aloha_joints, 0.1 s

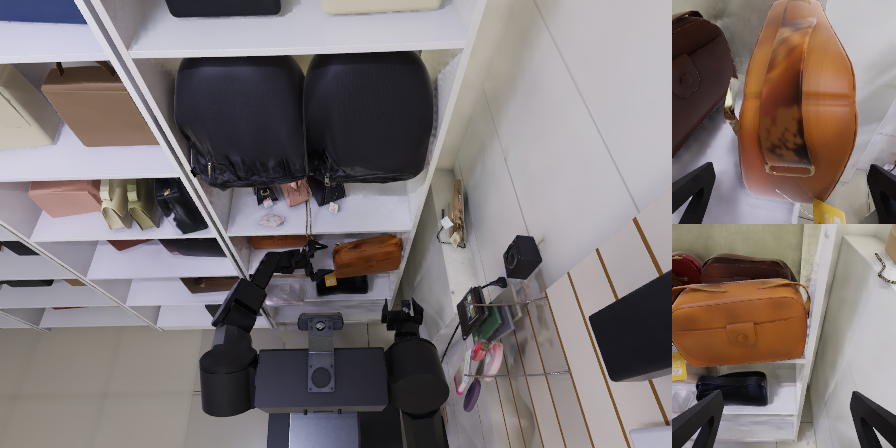R joints 31 9 -1 -124 -8 -4 22, 291 -236 214, 94 0 -34, 1 -100 0, 84. L joints 36 -13 -38 47 5 -56 12, 495 3 125, 21 -92 -32, -98 -22 -2, 99. Camera -140 -46 1446, 51 1 -86, -2 -100 -2
[0.630, -0.227, -0.657, 0.826, 0.083, -0.976, 0.215, 0.99, 0.540, 0.156, -0.013, -2.158, -0.135, -0.069, 0.388, 0.84]

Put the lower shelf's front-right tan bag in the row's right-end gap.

[0.652, -0.159, -0.670, 0.776, 0.072, -0.956, 0.212, 1.00, 0.540, 0.156, -0.013, -2.158, -0.135, -0.069, 0.388, 0.85]
